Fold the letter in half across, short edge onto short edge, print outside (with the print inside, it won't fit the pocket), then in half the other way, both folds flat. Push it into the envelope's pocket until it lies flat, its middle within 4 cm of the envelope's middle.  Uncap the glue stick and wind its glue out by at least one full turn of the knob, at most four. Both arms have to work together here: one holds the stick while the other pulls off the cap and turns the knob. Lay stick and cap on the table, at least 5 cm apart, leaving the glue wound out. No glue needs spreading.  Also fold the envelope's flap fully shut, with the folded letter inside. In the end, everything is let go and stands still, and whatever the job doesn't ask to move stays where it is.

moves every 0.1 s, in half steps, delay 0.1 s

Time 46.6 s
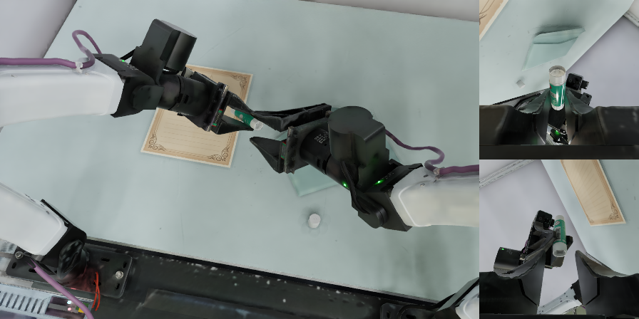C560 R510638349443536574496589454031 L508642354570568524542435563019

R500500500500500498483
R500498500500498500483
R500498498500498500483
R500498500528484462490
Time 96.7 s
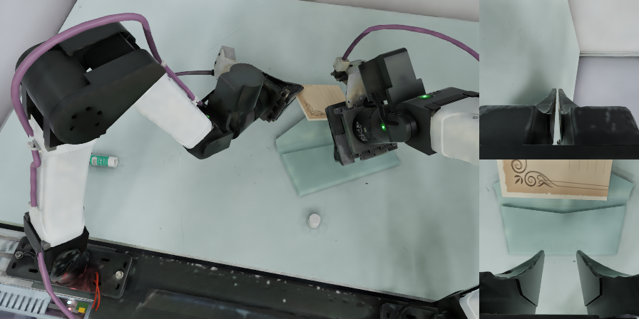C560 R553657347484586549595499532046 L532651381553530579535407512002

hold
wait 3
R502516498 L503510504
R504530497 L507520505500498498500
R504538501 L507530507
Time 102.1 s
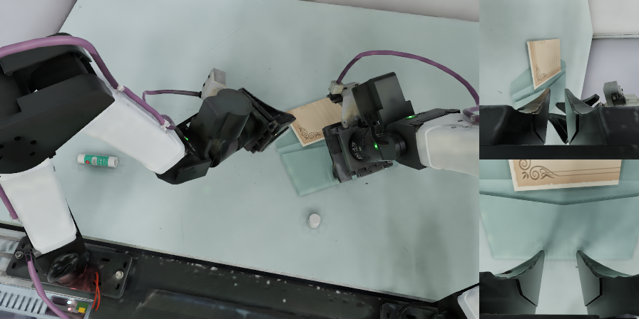C560 R554668344485588546594499533046 L525653360556542571545412515018

R493486518509500502500 L506518434488500523493
R489476528515500505500 L514510434490500520494
R485466541520500507500 L521506437490500520495
R485464541520500507500 L516500456493496516500
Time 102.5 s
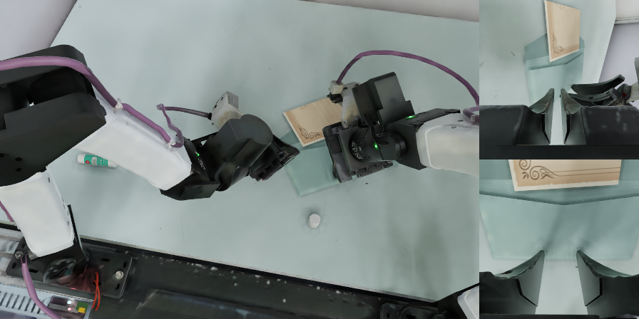C560 R554668344485588546594499533046 L528659347554552566556419519005

R484438554516500507500 L512506465494496513496
R482414564509502504500 L504516479494494513500
R483416562507502505500 L500514490496494511500
R482430568 L502522500498494509500
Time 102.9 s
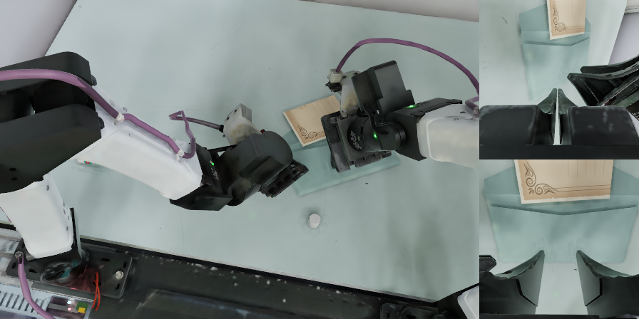C560 R552661350484585549594499533046 L532659340553556564559422520000

R487460559494504499500 L502532502498496509500
R490476547490502500500 L501530506500496508504
R485476562 L506522509
R485476570 L510510510
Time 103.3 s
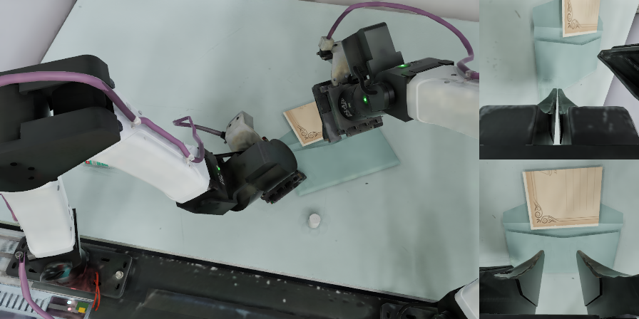C560 R549656359484586548594499533046 L531665339550560563563425522000

R479476575 L512504510
R477478586 L512506510
R479478585 L510506508
R481476583 L508504509
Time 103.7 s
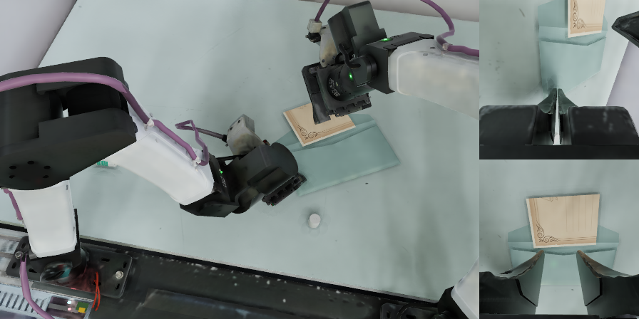C560 R544655371485587547594499533046 L532668340550560563563425522000

R479480585 L503508507502498502500
R481486585 L499514504
R484488576 L494516503499498506500
R485504574 L490522502498498511500
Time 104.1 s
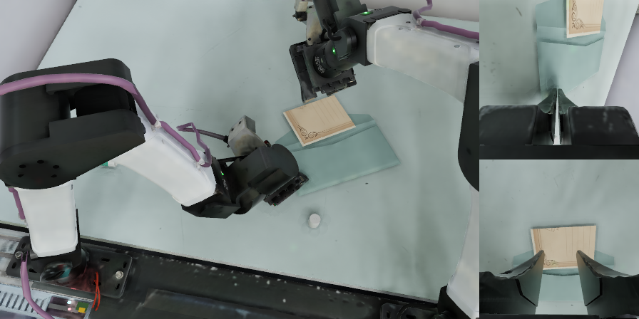C560 R540655382485587548594499533046 L533668340551559563561424522000

R490516567 L484530499499500514500
R494510554 L484530499499500514500
R498518543 L484528499499500514500
R502518532 L484528499499500514500
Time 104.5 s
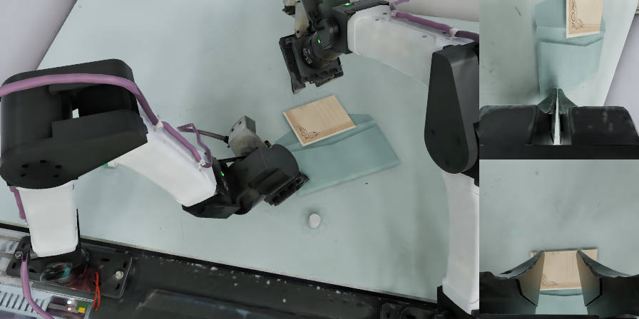C560 R537662389485588546594499533046 L533668340551558563560423522000

R502510534507502505500 L482528499499500514500
R500510535509502504500 L484528499499500514500
R501504536511502506500 L484528499499500514500
R502498534511502506500 L484528499499500514500
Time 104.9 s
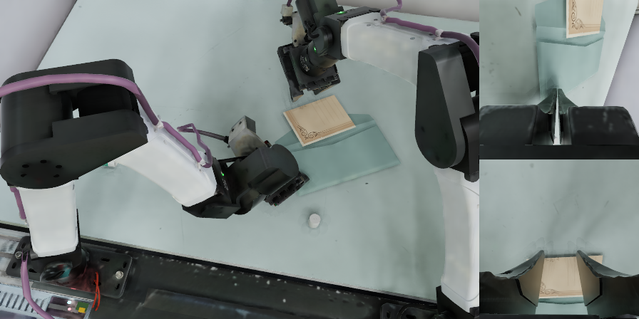C560 R537666390486589544594499533046 L533668340551558563560423522000

R504500530511502506500 L484528499499500514500
R505504526509502506500 L483526497497500515500
R506504523507502505500 L481528497497500515500
R506506521507502505500 L481528497496500513500
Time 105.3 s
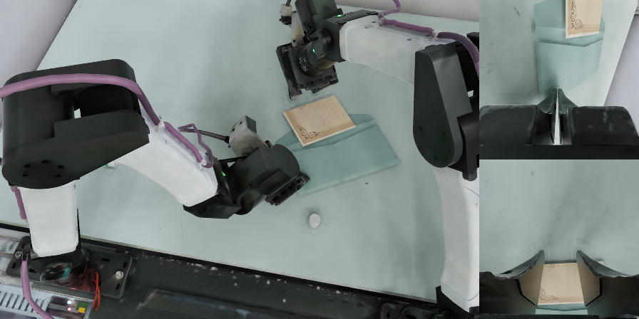C560 R537667391485588546594499533046 L534668340551558564560423522000

R506508521505502505500 L483524497498500513500
R506510519507502505500 L483524497498500513500
R508512519505502505500 L483524495498500513500
R507508517505502505500 L483524497498500513500
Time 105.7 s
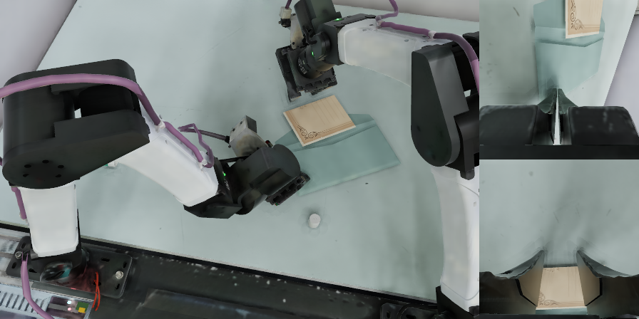C560 R536669392485587547594499533046 L534668340550558564561423522000

R509508515 L483524497498500511500
R508508513 L483524497496500511500
R510508510 L483524497496500511500
R510508510 L483524497496500511500
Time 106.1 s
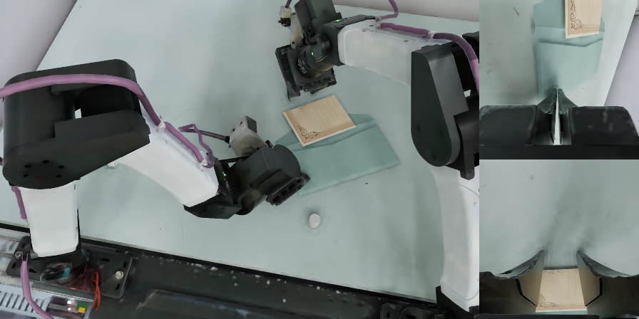C560 R536669392484587547594499533046 L534668340550558564561423522000

R510508510 L483524495496502511500
R510508508 L483524495496502511500
R510508508 L483524495496502511500
R509508506 L484524493496502511500
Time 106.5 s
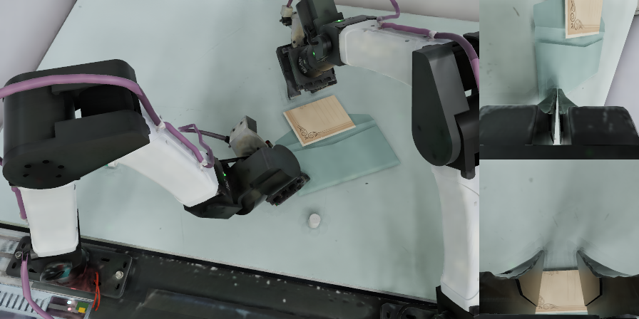C560 R537669393484586548594500533046 L534668340550558564561423522000

R507508503 L484524493496502511500
R504508499 L484524493496502511500
R503508495 L484524493496502511500
R503508495 L484524493496502511500
